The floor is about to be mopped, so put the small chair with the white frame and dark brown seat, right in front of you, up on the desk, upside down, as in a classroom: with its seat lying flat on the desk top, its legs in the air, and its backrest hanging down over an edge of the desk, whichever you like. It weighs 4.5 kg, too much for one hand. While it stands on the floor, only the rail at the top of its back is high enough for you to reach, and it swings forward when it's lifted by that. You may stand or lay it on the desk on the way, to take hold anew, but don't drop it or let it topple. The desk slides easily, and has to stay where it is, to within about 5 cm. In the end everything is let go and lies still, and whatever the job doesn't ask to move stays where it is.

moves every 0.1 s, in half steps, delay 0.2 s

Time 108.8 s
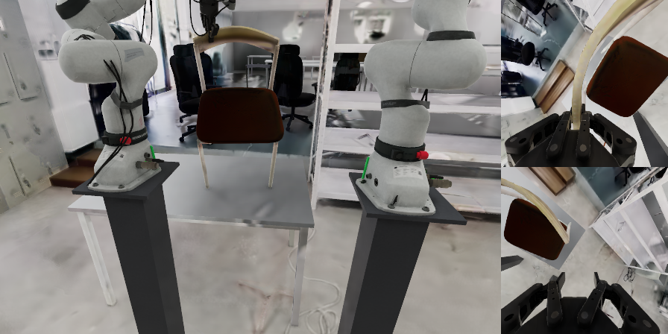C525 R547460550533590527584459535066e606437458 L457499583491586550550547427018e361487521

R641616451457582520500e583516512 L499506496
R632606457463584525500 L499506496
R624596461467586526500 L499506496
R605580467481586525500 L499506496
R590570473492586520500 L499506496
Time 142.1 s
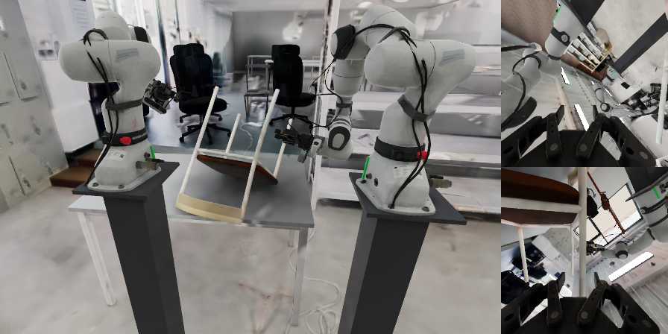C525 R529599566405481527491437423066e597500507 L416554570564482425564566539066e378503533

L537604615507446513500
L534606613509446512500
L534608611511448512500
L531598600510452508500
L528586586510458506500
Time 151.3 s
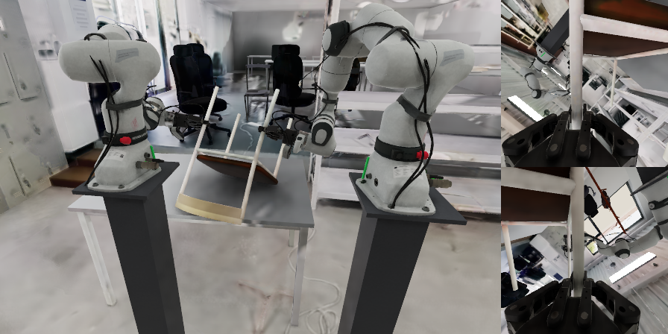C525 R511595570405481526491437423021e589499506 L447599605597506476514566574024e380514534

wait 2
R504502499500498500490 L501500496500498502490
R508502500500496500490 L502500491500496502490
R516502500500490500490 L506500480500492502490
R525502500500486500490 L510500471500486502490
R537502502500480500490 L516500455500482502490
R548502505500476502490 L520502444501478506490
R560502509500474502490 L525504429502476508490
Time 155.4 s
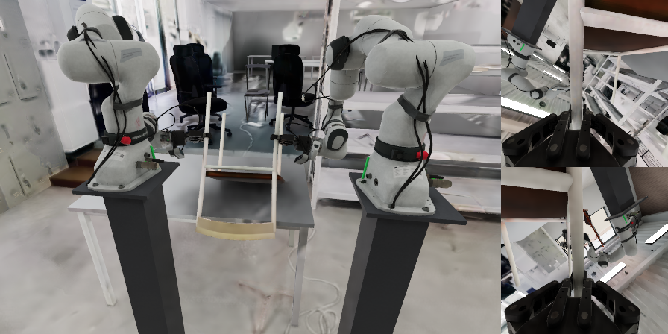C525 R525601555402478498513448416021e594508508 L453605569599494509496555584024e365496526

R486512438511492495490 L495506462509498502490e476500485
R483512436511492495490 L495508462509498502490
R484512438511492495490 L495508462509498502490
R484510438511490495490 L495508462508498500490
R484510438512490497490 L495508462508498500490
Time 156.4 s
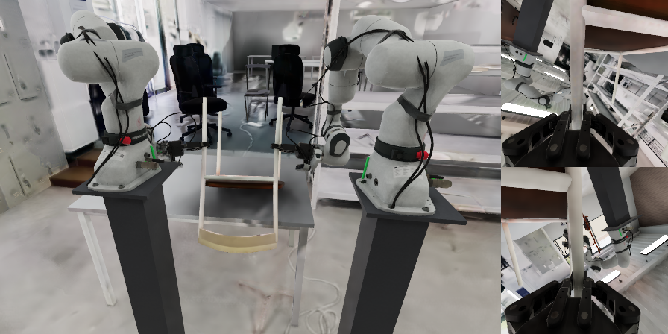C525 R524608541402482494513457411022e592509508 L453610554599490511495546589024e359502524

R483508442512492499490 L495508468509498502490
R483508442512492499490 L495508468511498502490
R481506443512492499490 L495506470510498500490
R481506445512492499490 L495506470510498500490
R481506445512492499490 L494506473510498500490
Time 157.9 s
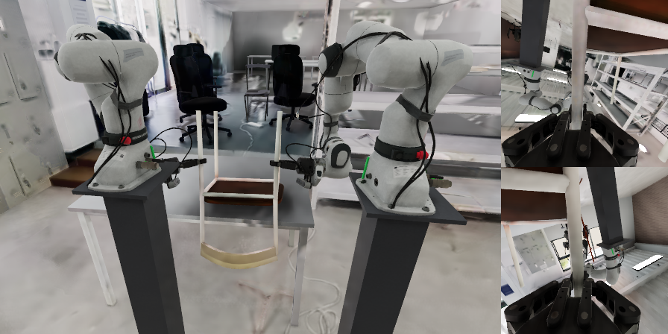C525 R523621522401487490513473405022e587514507 L451623534599487511493529595024e353516520

R480502451511494502490 L495502479511500495490
R481500453511494504490 L495500479511498495490
R481500453511494504490 L493500479511498495490
R481498453511496504490 L493498479511498493490
R481498455511496504490 L494498481511498493490
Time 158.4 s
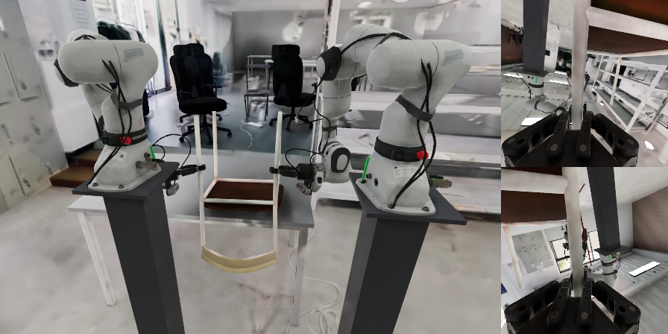C525 R522627516401490488514480403022e586517507 L450628528599486510493523597024e352522518

R479496455512496506490 L494496481511498493490
R479494455510496506490 L492496481511500493490
R479494455510496506490 L492494481511500493490
R479494455510496506490 L492494481509500494490
R479494455510496506490 L491494479509500494490
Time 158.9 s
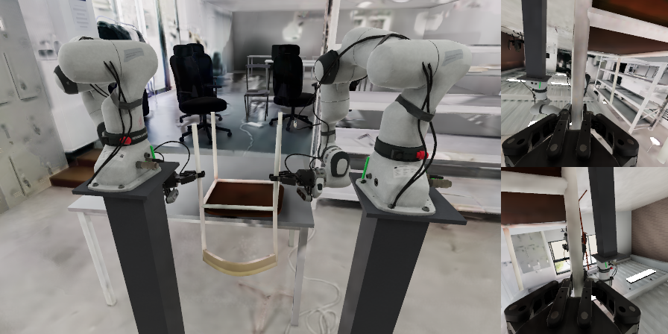C525 R521633511401493487514486402022e584520506 L450634523599486509493516598024e352528517

R480494457510496506490 L491494479509500496490
R480492459510496506490 L492492481507500496490
R480488466508496506490 L492490483505500497490
R479492462509496504490 L491496479508502498490e503498503
R478498458509494504490 L490500476508504500490e505498505
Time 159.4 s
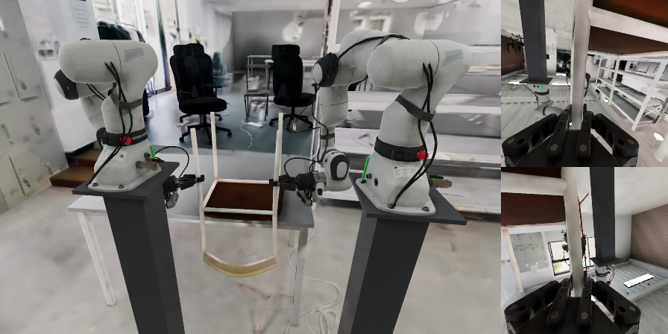C525 R521636508401495487514490401022e583522506 L450636520598484510492512599024e351532515

R477502456511494504490 L490504474509504502490
R478500458509494502490e489500496 L490506474507504503490
R478504458509494502490e489502496 L489510472507506504490
R476506456511494502490 L488516468507506504490
R476508458511494502490 L488518468508506506490
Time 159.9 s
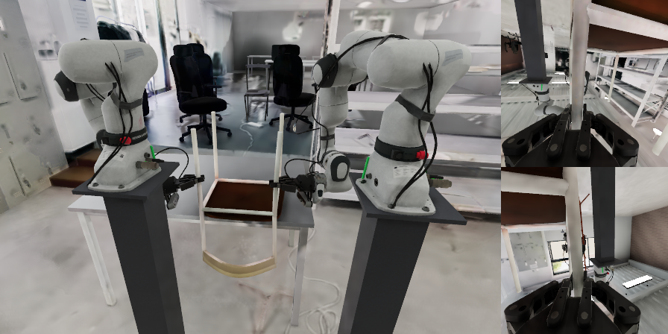C525 R521637506401495487514492401022e583522506 L450636520598481511491510599024e351533515

R476508458509494502490 L488518468508506506490
R478508460508494500490 L490518467506506507490e511496512
R479508462506494501490 L490518467506508507490e511496512
R479508462506494501490 L490518467504508509490
R479506464506494501490 L490518467504508509490
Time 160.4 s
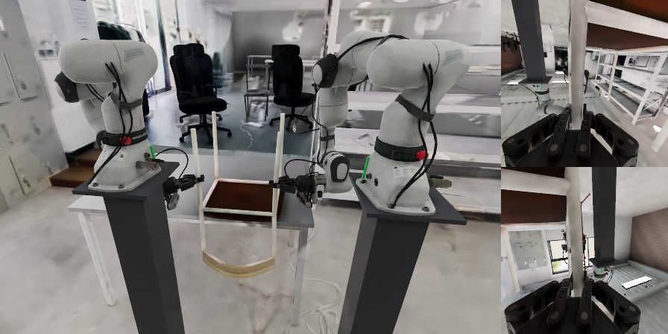C525 R521637505401494487514494401022e583522505 L450636520597480511491508599024e352534515

R479508464506494501490 L490518467502508510490
R479508464506494501490 L490518467502508510490
R479508464506494501490 L490518467500508508490
R480508466506494499490 L492518467500508508490
R482506467504494499490 L493518469500508508490
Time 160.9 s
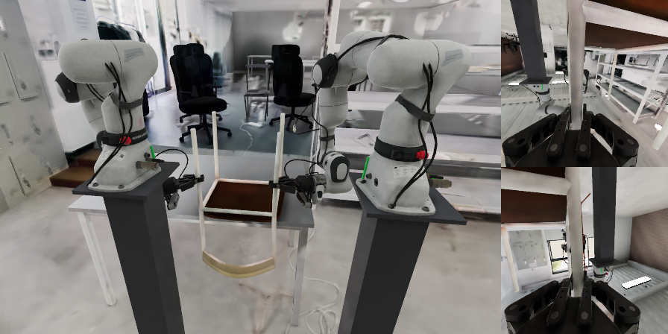C525 R521637505401494487514495401022e583522505 L449636520597480510491506599024e352535515

R483506471504494499490 L493518471500506508490
R483506473504494499490 L495518470500506508490
R483506473504494499490 L495518470500506508490
R483506473504494499490 L495518470498506509490
R483506473504494499490 L495518470498506509490
R483506473504494499490 L495518470498506509490
R483506473504494499490 L495518470498506509490
R483506473504494499490 L495518470498506509490
R483506473504494499490 L495518470498506509490
R483506473504494499490 L495518470498506509490
R483506473504494499490 L495518470498506509490
R483506473504494499540 L495518470498506509540
R483506473504494499540 L495518470498506509540
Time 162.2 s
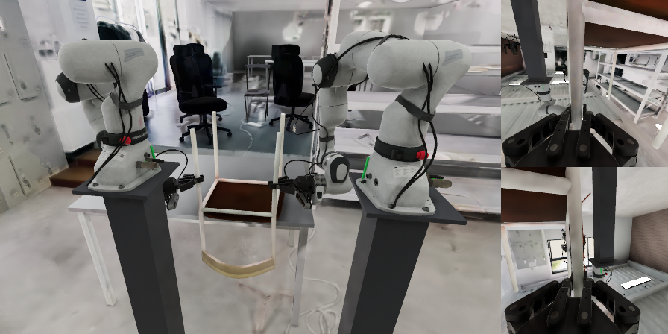C525 R520637504401494487514495401021e583523505 L449636520597479510491506599024e352535515

R483506473504494499540 L495518470498506509540
R488506476504494499540 L497504478499506504540
R498502490504496499535 L505490495500502500532
R507498503504498499522 L507482504501500498520
R511496512502500500510 L508482506501500498507
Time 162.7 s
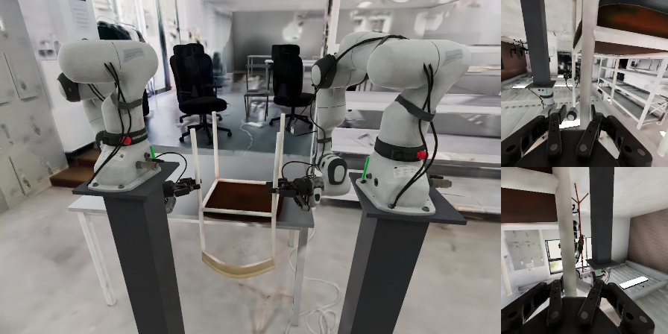C525 R517638499401494484516495401068e581523505 L448641515599485507494507600070e353535516

R511494514 L506484507
R509494512 L502486508
R505492511 L497488505
R502490510 L495492503
R500490508 L494494501
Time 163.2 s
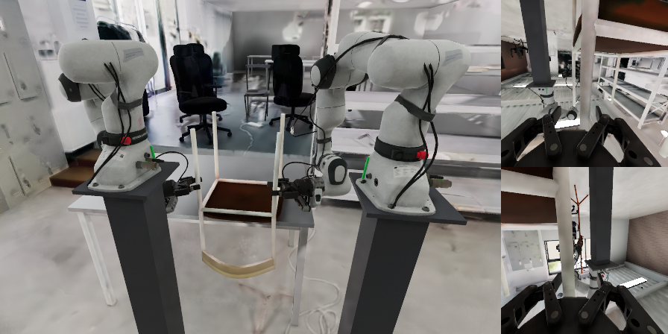C525 R518639500401495484516496401078e581523505 L449639515598483507494506600078e354534516

R499492506 L494496501
R499496502 L496498501
R513498503 L488500503
R527498508 L479500505
R555498516 L459502508
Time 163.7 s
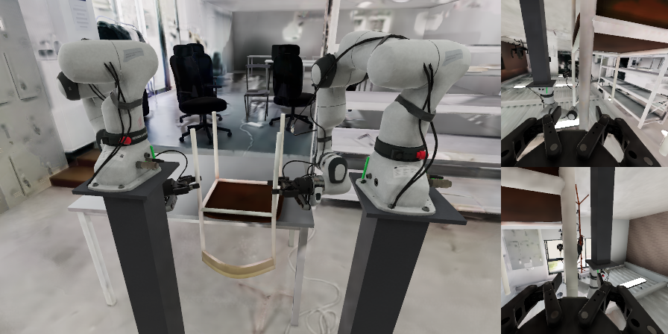C525 R519638501401495484517497401078e582523505 L448638516598484507494506600078e353533516

R578496525 L441504510
R565498524 L446504508
R565492532 L438498516
R560486535 L440492524
R558482538 L438490527
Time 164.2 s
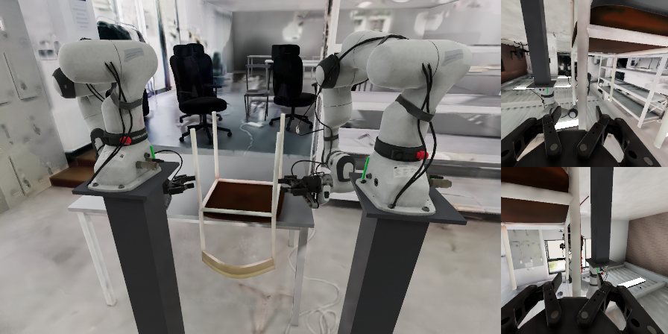C525 R530637504401496484516497401078e587522506 L441638517599485508493504600078e350531514

R540486530 L454492521
R535484527 L459494520
R528486522e523492503 L465494518497502495500
R527486520e523492503 L469494517497502495500
R525486521 L469496515
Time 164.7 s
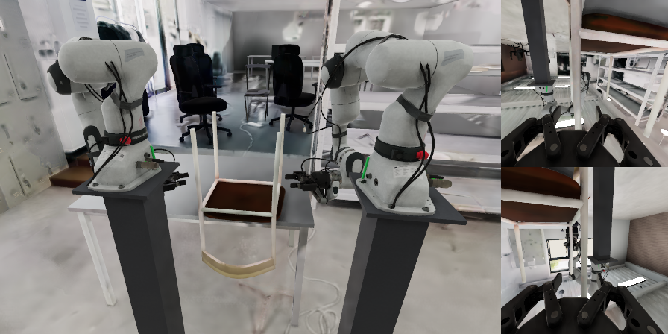C525 R539634510401495484516497401078e592521507 L432636521599485508493505600078e348528513

R521490520 L472498513
R518492516 L476498512
R515494511 L476498510
R514494509 L477500507
R514496509 L475502506
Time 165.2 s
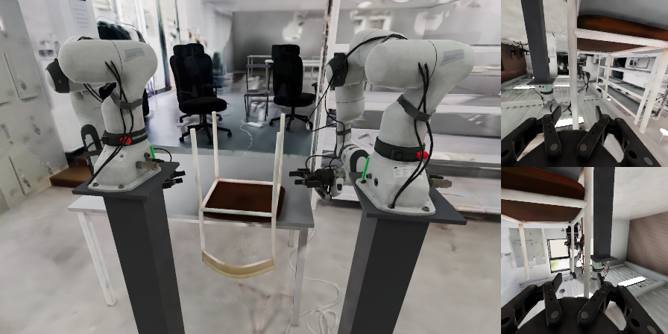C525 R544633513401495485516497401078e595520508 L429635523599485508493505600078e347527513

R514496509 L475502506
R510496508 L481502505
R505498505 L484502504
L491502504
L491502504
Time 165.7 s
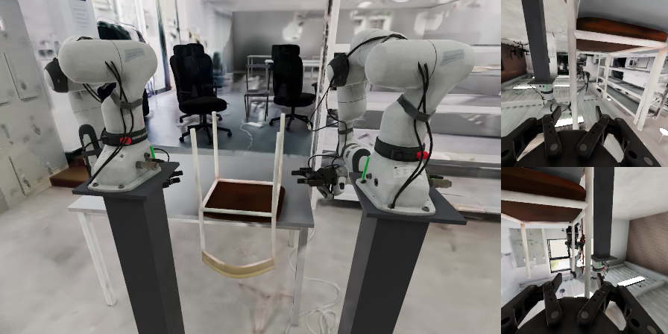C525 R546632514401495484516497401078e596520508 L426635523599485508493505600078e347527512

L493502504
L493504504
L498506500
L501508498
L507510496
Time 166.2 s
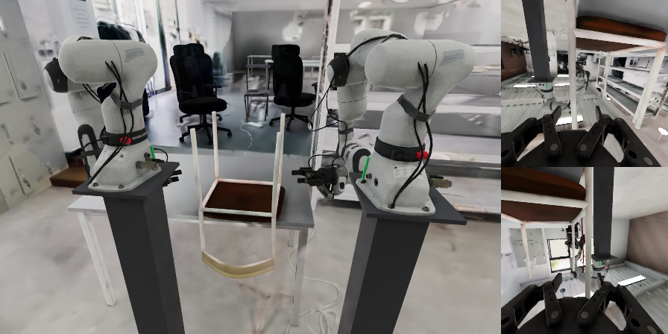C525 R546632514401495484516496401078e596520508 L424634524598484508493506600078e347527512

R501504498 L507508496
R501504498 L505506497
R501504498 L502504500
R500504498
R499504496
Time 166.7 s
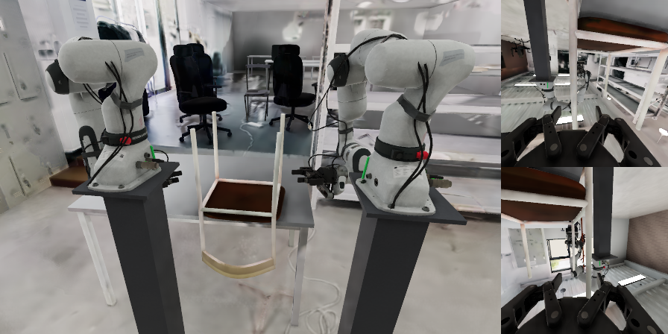C525 R546631515401495484516496401078e597520508 L425635523598483507494506600078e347528513

R499504496 L499498502
R499504496
R500504498
hold
hold
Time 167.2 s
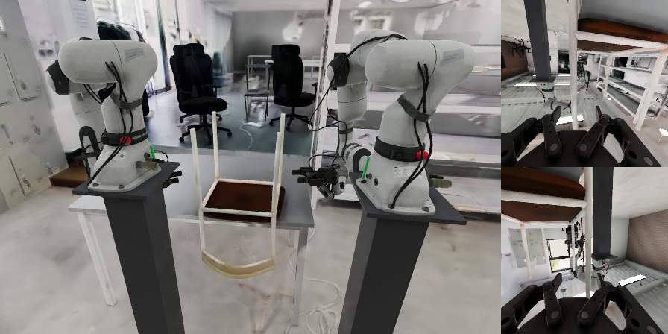C525 R546632514401494484516496401078e597520508 L425636523598483507494506600078e348529513

hold
hold
hold
hold
hold
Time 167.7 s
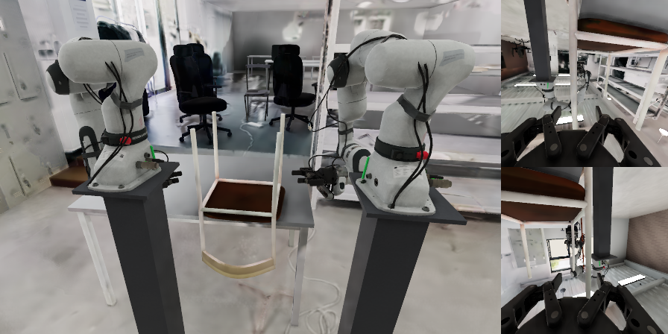C525 R546632514401494484516496401078e597521508 L425636523598483507494506600078e348529513

hold
hold
hold
hold
hold
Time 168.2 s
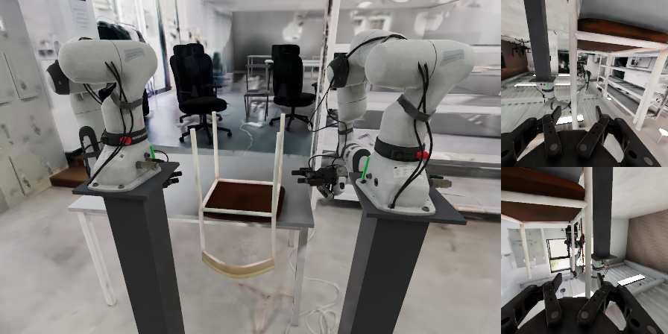C525 R546632514401494484517496401078e596521508 L425636523598483507494506600078e348529513

hold
hold
hold
hold
hold
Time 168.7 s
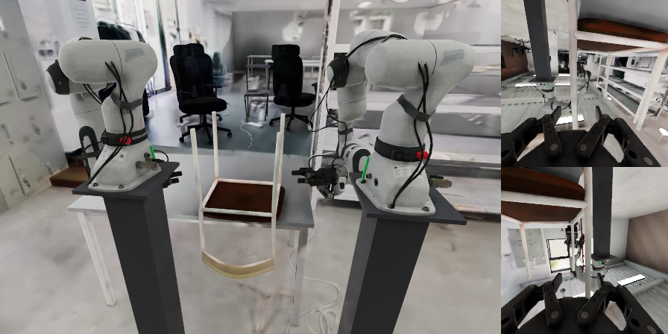C525 R546632514401495484517496401078e596521508 L425635523598483507494506600078e348529513

done
